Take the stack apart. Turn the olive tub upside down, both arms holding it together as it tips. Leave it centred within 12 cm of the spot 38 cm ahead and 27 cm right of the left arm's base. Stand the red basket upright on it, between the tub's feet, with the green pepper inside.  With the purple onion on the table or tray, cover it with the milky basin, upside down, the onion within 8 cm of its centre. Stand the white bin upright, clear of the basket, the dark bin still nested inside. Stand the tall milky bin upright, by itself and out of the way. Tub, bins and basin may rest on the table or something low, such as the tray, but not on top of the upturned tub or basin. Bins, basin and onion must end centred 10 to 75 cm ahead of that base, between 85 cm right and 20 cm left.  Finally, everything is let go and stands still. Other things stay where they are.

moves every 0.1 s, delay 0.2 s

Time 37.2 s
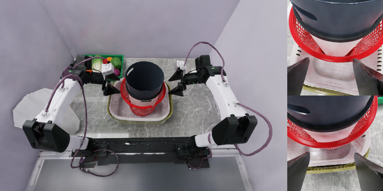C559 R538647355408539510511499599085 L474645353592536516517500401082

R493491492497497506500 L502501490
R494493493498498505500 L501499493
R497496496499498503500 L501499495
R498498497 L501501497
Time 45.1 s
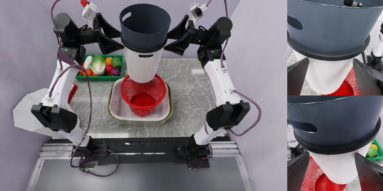C559 R526589376401489507506509599086 L483587374598490515514493401083

R485483530507502509500 L506486532506499492500
R486481527507503509500 L507485528505498492500
R485482531506504510500 L507487533505497491500
R484482535506506512500 L507488536503496490500
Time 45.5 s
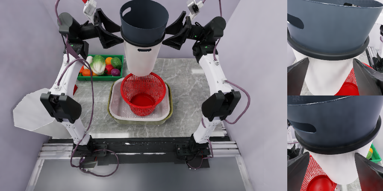C559 R525590385401487506505507600086 L481587383598486514514496401083

R484482532506506512500 L507487533504495490500
R484489535504506511500 L508493536503494490500
R484495536503506511500 L508499537502494490500
R484495530503505509500 L508497531502495492500
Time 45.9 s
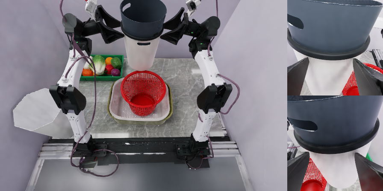C559 R524591398402481510509504600086 L481589395597481517517498401083

R484503530503505508500 L509506531501496494500
R485510528502504506500 L510512529500496495500
R486509522503503505500 L510512523501497497500
R487515523503503503500 L512519524501498498500
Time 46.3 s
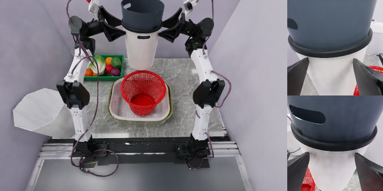C559 R523596408403478513512505599086 L481594405595477520520497402083

R487523524503503501500 L513526526501498500500
R488523521504502500500 L514526523
R488529523503501499500 L515532525500499501500
R488533524503501498500 L516535525500499502500
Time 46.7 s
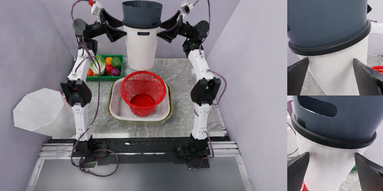C559 R523601413404476516515506599087 L481599411594476523523498403083

R488527519504500498500 L516529521
R488530518504500497500 L516532521500500502500
R488533518506500497500 L517533521500500503500
R487526514506500497500 L517526516
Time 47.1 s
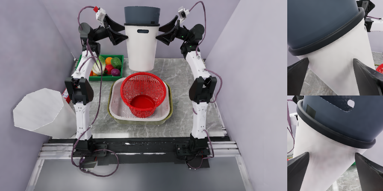C559 R523611421404477519518508598087 L481610419594478525525496403084

R487527515505500497500 L518525515502499502500
R487526514505500498500 L518522513504499502500
R486513507506499498500 L518508508504499500500
R486517509507500498500 L518514510504499501500
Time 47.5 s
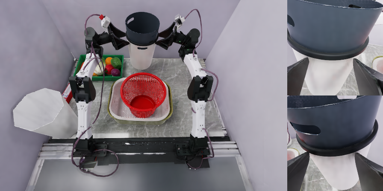C559 R524625427404482520518508598087 L481624425595483525524494403083

R486522511507501498500 L519520512504499501500
R486513507508501498500 L519511508504499500500
R486518509507501498500 L519515510504498501500
R486523511507501498500 L520517511504497501500
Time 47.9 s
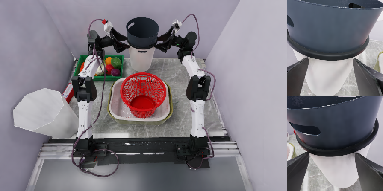C559 R524634431403485520518510598087 L481634429596486525525494403083

R486516508508501498500 L520509509505497500500
R486524511507501498500 L520518512504497500500
R486525512507502498500 L521522513503497500500
R486517510507502498500 L521515511503497500500
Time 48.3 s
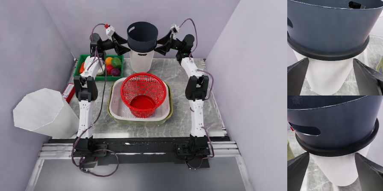C559 R524644434403487520519510598087 L481643432596489525525495403083

R487516508508501498500 L521514510503497500500
R487512506508501499500 L520508507504497500500
R487505504509501499500 L520500505505497499500
R487506502508501499500 L519501503505498499500
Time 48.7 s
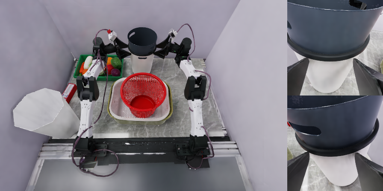C559 R524653436403490521520510597087 L482653434596491527526493404083

R487510502507500499500 L519506502504498500500
R487514501506500499500 L518509502504498500500
R487513501504500499500 L518509501503499500500
R487515501503500499500 L517509500
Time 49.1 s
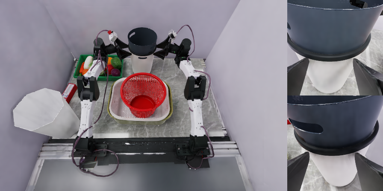C559 R524653437403489522521506598087 L482654435595490528528497404083

R487517501 L516512499
R487520500 L516515499
R488522500 L516517499
R488524500497499499500 L516518499496501501500
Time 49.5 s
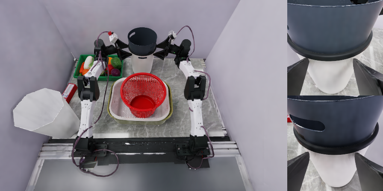C559 R524654437403489521521501598087 L482654436595489529529500404083

R488521500496499499500 L516518499495501501500
R488520500495499499500 L516517499494501501500
R488520500495499499500 L515517499494501500500
R488520500495499499500 L515517499493501500500
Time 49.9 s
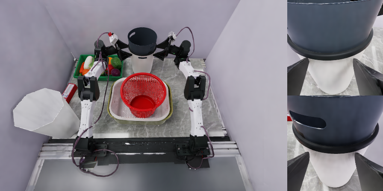C559 R524655437403488521522498598087 L483654436595489529529503404083

R488520500494499499500 L515517498493501500500
R488520500494499500500 L515516498493501500500
R488519500494499500500 L515516498493501500500
R488519500494499500500 L514515498493502501500
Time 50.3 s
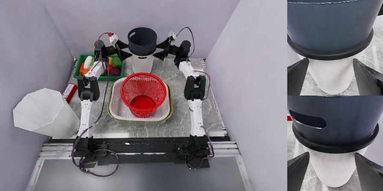C559 R524655437403488521522497598087 L483655436595489529530504405083

R488519500494499500500 L514514498493502501500
R488519500494499500500 L514514498493502501500
R498518496493503498500 L503513494493498502500
R508516492493506496500 L493512490492495503500
R519510486490510495500 L482508486492492505500
R530487483494513495500 L469490486496490506500
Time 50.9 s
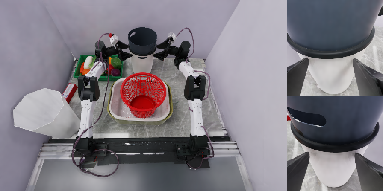C559 R524659437403489523523500597087 L483658435595490530530501405083

R531462483493513498500 L458473487499485507500
R533448487492515502500 L449464490500480508500
R530447490487515505500 L449466491497476509500
R531457490481515507500 L446472495494474510500
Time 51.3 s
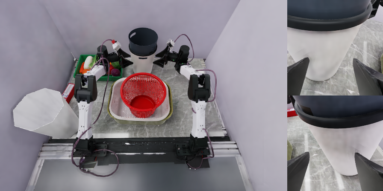C559 R525662427404498526526514596087 L483666425594502533533487407083

R531465491475515508500 L445483496490472511500
R531468490473515509500 L446492495487472511500
R529465488473515509500 L446498494485472511500
R527463486473515509500 L447498493485472512500
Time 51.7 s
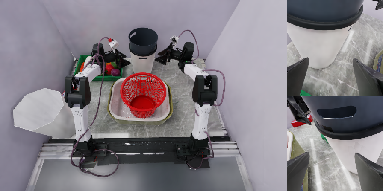C559 R527653421405499533530534589087 L477661419587514547549481415083

R524460484474514509500 L447498495485472512500
R521461482474514510500 L447498495485472512500
R519464481473514510500 L449501496485473512500
R516467480472515510500 L450504495484473512500
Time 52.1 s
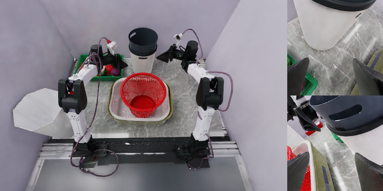C559 R529645414408501538532557576087 L471664414575532558566472430083

R512467479472514509500 L452507497484474512500
R509468478472514509500 L453507498484473512500
R504468475473514509500 L454504502485474512500
R499470473472513509500 L457499506486474511500
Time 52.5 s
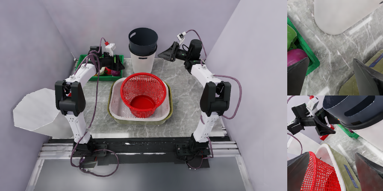C559 R530639407410505543532574559087 L465671411561549562579469447083

R495471471472513509500 L460498511488474511500
R494471471472513509500 L460505514487474511500
R493473471472514509500 L460519514484474511500
R494475473473514508500 L460526513482475511500
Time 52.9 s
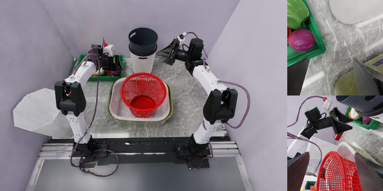C559 R525630396412509546528589536087 L460673410545565562589470467083

R499481483479512506500 L463518511487479509500
R502485488482512505500 L465511510490481509500
R504488492483512504500 L467504510493483508500
R504489493485512504500 L469500513495484507500
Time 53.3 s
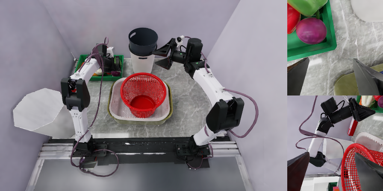C559 R518623385413515547523597512087 L455684410528580553596474489083

R504487492487510503500 L470501513495485507500
R507486495492509503500 L471500510497487506500
R509487498494509502500 L472499510498489505500
R509488500495509502500 L473497510499490505500
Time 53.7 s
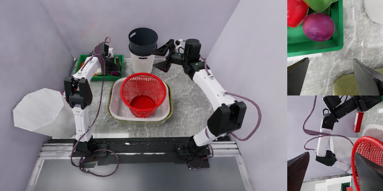C559 R516622381414519548521598497087 L453686412520585549598478499083

R509487499496509502500 L473495512499490504500
R508486498496508502500 L474496513500490504500
R508486498497508501500 L474497511499490504500
R508487498497508501500 L474497511499490505500
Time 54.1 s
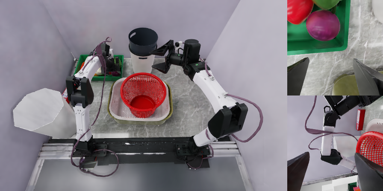C559 R515621380415521549519598490087 L452688412517587546598480503083

R510488501498507501500 L475494512501491504500
R511488503500507501500 L476493511502492504500
R513488506501507500500 L476492509503493503500
R513488506502507500500 L476491510503494503500
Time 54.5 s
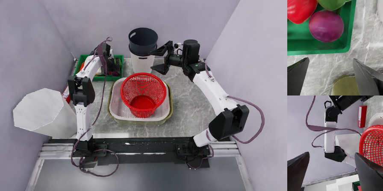C559 R513620377415523548518597486087 L452689412514589544598481507083

R513488506503507500500 L477491511503494503500
R513487506504507500500 L477491511503494503500
R512487505504506500500 L479491510503495503500
R509489504503504500500 L483495507502496502500
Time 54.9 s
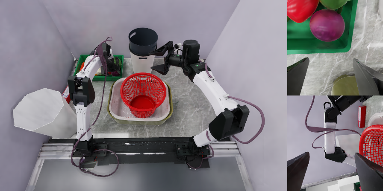C559 R514620378417523550518597484087 L451689412512589545598482508083

R507493505502503500500 L485499504501497501500
R504497505 L491501502
R501498503 L498501501
R499499501 L503501500
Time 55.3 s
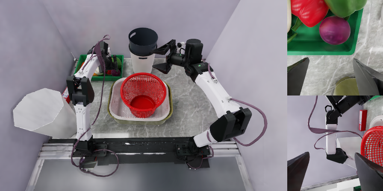C559 R516618378418522553517598486087 L446687414509588547598484512083

L504501500
L504500500
L504500500
L503500500
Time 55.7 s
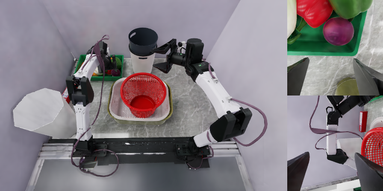C559 R516617378418522554517598487086 L446687414509588547598484512083

L502500500
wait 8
L503511508502500500500
L505521515503499499500
L505523514
L505530513
L505529510
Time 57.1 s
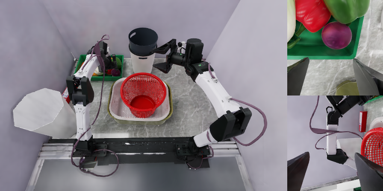C559 R516618379418522553517598486086 L446689418509586550598483511083

L506525511
L505517509
L505509510
L504505511503499501500
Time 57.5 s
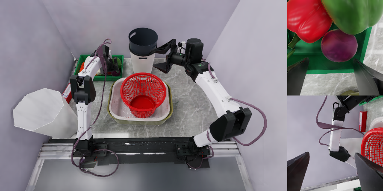C559 R516618379418522553517598486086 L447698419511587547598482511083

L502506511503499501500
L502508510
L502509509
L501508509
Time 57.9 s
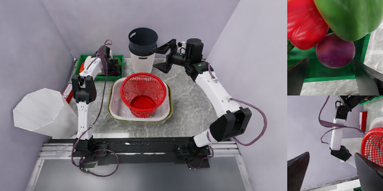C559 R516618379418522553517598486086 L448700422511586549598481511083

L501505509
L501500508
L501496507502498502500
L501494507502498502500
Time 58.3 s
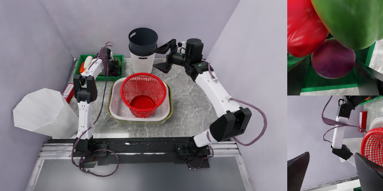C559 R516618379418522553517598486086 L448704422511587548598482511083

L501493506502498502500
L501496504
L501497501
L501498501
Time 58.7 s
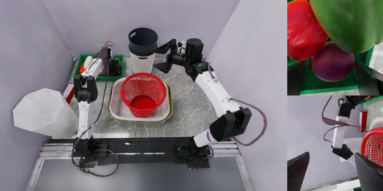C559 R516618379418522553517598486086 L448703424510586549598482511083

hold
hold
hold
hold
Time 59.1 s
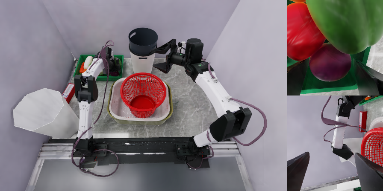C559 R516618379418522553517598486086 L449703424509586550598483511083

hold
hold
hold
hold
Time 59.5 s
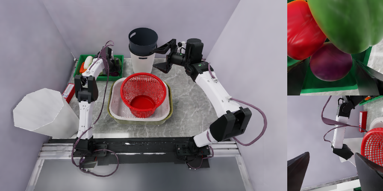C559 R516618379418522553517598486086 L449703424509587549598483512083

L500499500501501499460
L500499500501500499460
L499499501501500500460
L499499501501500500460
L499499501501500500460
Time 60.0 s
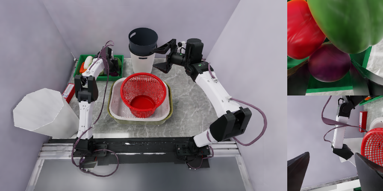C559 R516618379418522553517598487086 L449703424509587549598483512067

L499499500501500500460
L500486500505500500490
L500473499509500500490
L500457498513500500490
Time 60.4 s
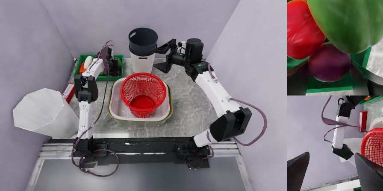C559 R516618379418522554517598487086 L449703424509586550598483512067

L500442499517501501490
L508425499521504500490
L517415498524508499490
L531416491524515499490
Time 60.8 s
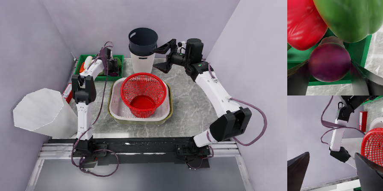C559 R516618379418522554517598487086 L448699422509584554598482511067

L541423484522520499490
L548431478520524498490
L550436475518525498490
L549437474518526498490
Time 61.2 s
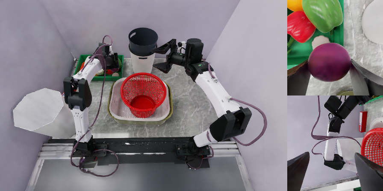C559 R516618379418522554517598487086 L455679418515572568598481498067

L549435474518526498490
L549434472519526497490
L549434471519526497490
L549436469518526497490
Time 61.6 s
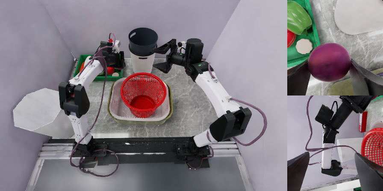C559 R516618379418522554517598487086 L470662411534561572594482471067

L549437468518527498490
L549437468518527498490
L549433468519527498490
L535441476516520497490
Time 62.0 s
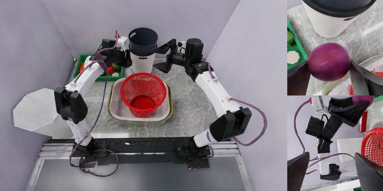C559 R516618379418522554517598487086 L482651404549552570586485451067

L534436475516520497490
L533434471516520497490
L534434471516521497490
L536439469515521497490
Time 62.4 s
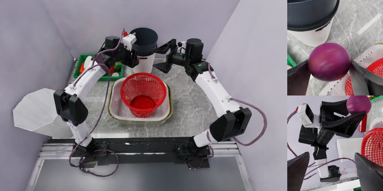C559 R516618379418522554517598487086 L493639398563544564574491434067

L524456475511515498490
L512471482507510499490
L505482488504506499490
L502483490504505499490
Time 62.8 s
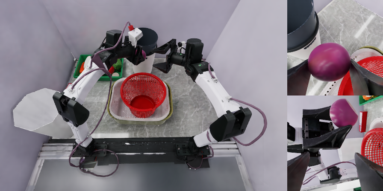C559 R516618379418522554517598487086 L502628393572536559564497423067

L502482491504504498490
L502482491504504498490
L501482492504503498490
L501482493504502498490
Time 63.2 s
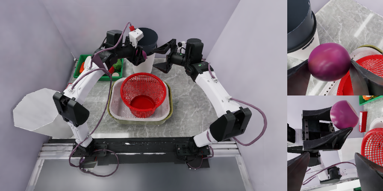C559 R516618379418522554517598487086 L502628392573536558563497422067

L500484495503501499490
L500489497
L501497499
L501505500
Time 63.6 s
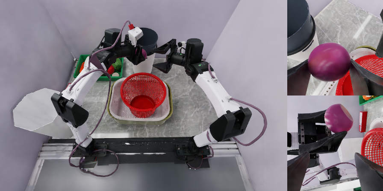C559 R516618379418522554517598487086 L502623390575533557561499421067

L501509501
L501508502
L500507502
L500507503
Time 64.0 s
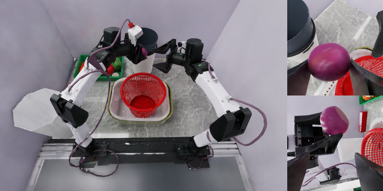C559 R516618379418522554517598487086 L503622390575532557561499420067

L500506503
L500506503
L500506503
L500506503
L500506503
L500506502
L500506502
L500506502
L500505502
R492503508 L500505502
R484507515 L501505502
R475511523 L500505502
R469512525 L500504501
R475508518
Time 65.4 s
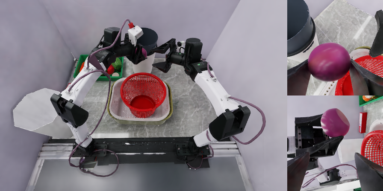C559 R514619382419522554518597486086 L503623390575533557561499421067

R479502515
R483497513
R482495512 L500498500
R483498509 L500498500
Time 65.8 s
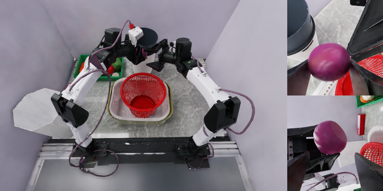C559 R507623387419524553518597485086 L503624390575534557561499421067

R485501507 L500498500
R488501507
R488499507 L500498500
R488498506 L500498500
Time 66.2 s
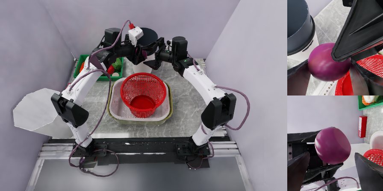C559 R503624390419523553518597486086 L503624390575534557561499421067

R488499505 L500498500
R487499505 L500498500
R490499504 L500498500
R492499503
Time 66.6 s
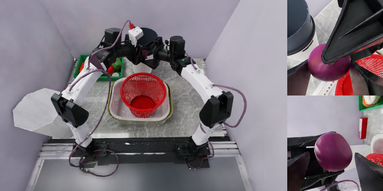C559 R501624392419523554518597486086 L503624390575534557561499421067

R495498501
R495498500
R495498500
R495498500
